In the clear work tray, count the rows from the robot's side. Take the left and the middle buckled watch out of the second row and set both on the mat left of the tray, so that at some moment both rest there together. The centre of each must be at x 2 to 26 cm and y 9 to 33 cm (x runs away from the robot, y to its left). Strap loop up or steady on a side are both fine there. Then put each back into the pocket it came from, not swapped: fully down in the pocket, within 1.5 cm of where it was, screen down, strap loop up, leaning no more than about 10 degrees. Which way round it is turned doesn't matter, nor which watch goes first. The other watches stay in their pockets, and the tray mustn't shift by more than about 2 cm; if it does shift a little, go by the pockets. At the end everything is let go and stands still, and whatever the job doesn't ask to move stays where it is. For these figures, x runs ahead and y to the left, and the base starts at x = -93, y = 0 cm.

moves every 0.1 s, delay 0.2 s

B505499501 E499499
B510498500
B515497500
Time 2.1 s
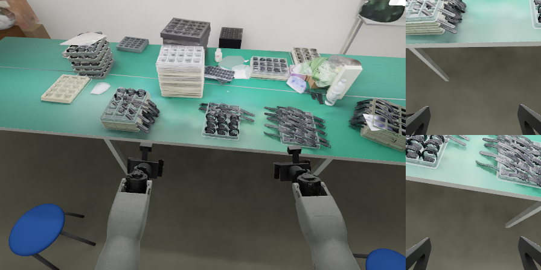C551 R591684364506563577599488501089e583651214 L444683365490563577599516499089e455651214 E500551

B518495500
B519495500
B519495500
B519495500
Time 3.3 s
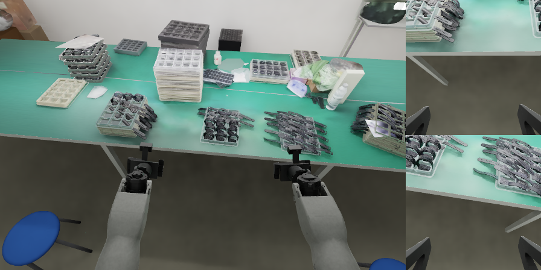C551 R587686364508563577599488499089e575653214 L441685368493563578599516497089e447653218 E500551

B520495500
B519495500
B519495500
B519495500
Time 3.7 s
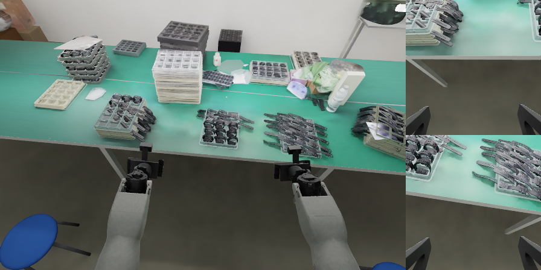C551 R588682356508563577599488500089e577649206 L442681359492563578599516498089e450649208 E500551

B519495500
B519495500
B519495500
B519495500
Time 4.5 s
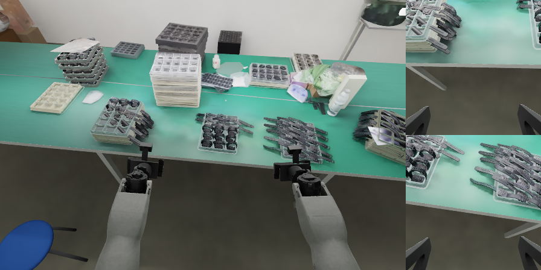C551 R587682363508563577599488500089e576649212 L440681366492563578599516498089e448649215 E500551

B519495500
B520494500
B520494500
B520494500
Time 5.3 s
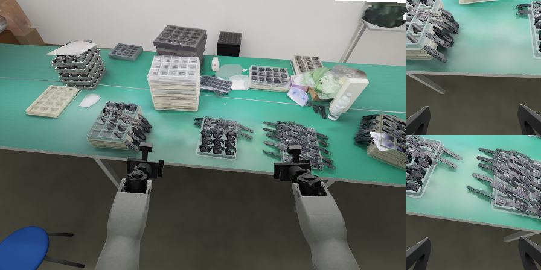C551 R589685362507563577599488501089e580652212 L443684363491563577599516499089e453652213 E500551

B519495500
B519495500
B519495500
B519495500
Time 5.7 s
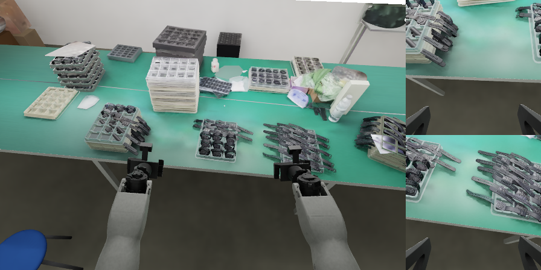C551 R587683363508563577599488499089e576650212 L441682366492563578599516498089e448650215 E500551

B520495500
B520495500
B520495500
B519494500
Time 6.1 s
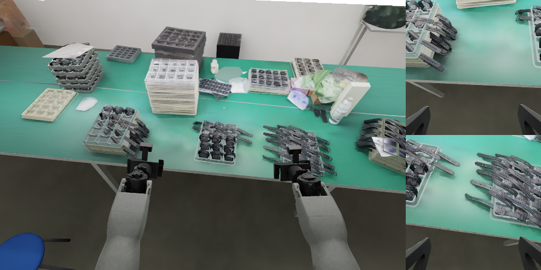C552 R587687361506563577599488502089e579654210 L441686361490563577599516500089e451654210 E500551

B519494500
B519494500
B519495500
B519495500
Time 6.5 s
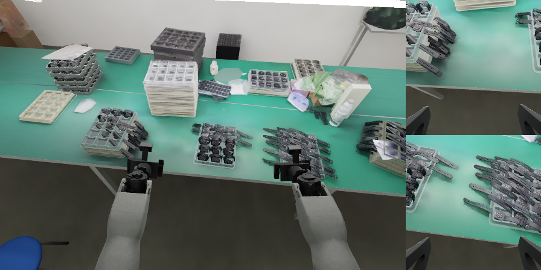C551 R589686359507563577599488500089e578653209 L442684362491563577599516498089e450653211 E500551

B519495500
B519495500
B519495500
B519495500
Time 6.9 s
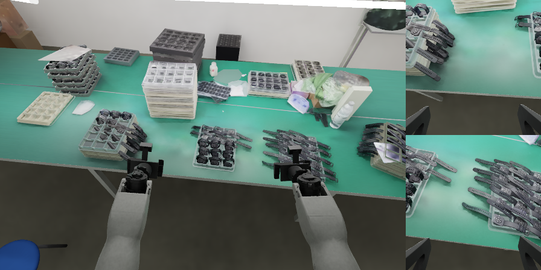C551 R588685365507563577599488500089e578652214 L441684367491563577599516499089e450652216 E500551

B519495500
B520495500
B520495500
B520495500
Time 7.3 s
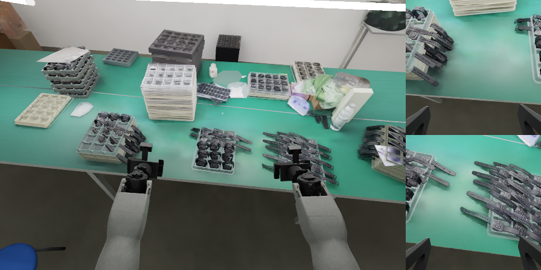C551 R587683361507563577599488500089e577650210 L441682363491563577599516498089e449650212 E500551

B519495500
B519495500
B519495500
B519495500
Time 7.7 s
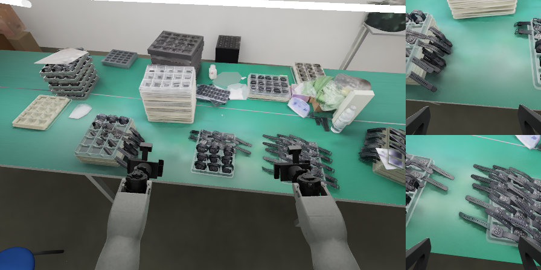C551 R595683361508563577599488499089e584650211 L449681365492563578599516497089e456650214 E500551

B519494500
B519494500
B519494500
B519495500
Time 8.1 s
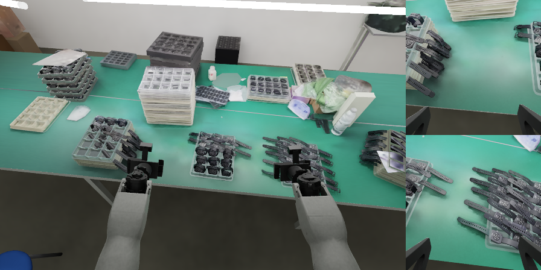C551 R590680359508563577599488500089e579647208 L444679361492563578599516498089e451647211 E500551

B520495500
B520495500
B520495500
B519495500
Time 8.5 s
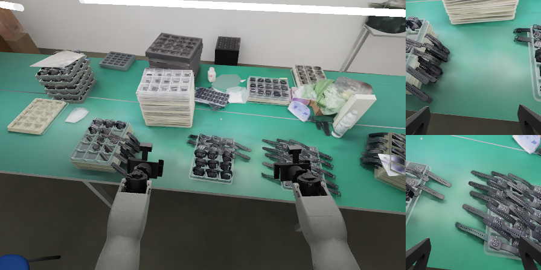C551 R590685364506563577599488501089e582652213 L444684364491563577599516499089e454652214 E500551

B519495500
B519495500
B519495500
B519495500
